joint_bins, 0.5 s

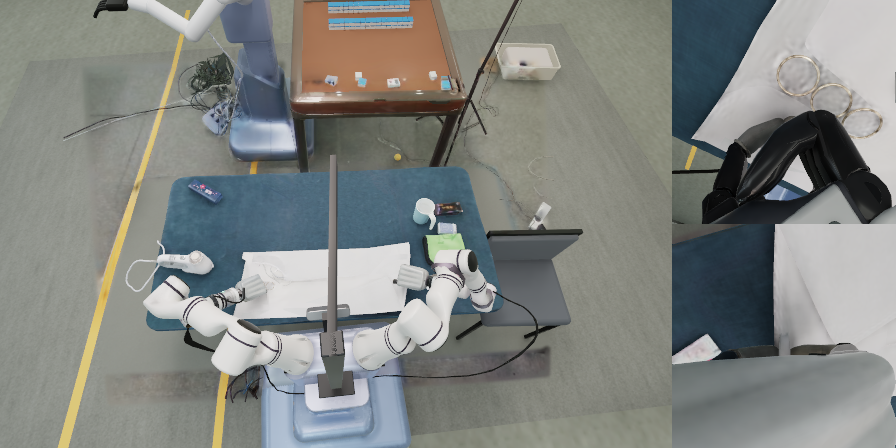R joints 49 -85 -64 -70 -85 104 -28, 259 -288 57, 3 4 -100, 26 96 5, 8, tips -14 99 110, -31 110 139, -28 70 86, -43 79 73, -62 80 69. L joints -39 -75 22 -76 107 62 25, 264 300 4, -22 4 -98, 48 -87 -14, 0, tips 13 99 104, 41 102 135, 33 78 77, 44 84 63, 57 82 49. Camera -166 0 1375, 47 -3 -88, -7 -100 -1

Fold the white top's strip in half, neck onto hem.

141 153 116 106 111 145 121 0 128 128 128 128 128 128 128 128 128 128 128 128 128 128 128 122 128 121 107 114 113 147 0 128 128 128 128 128 128 128 128 128 128 128 128 128 128 128
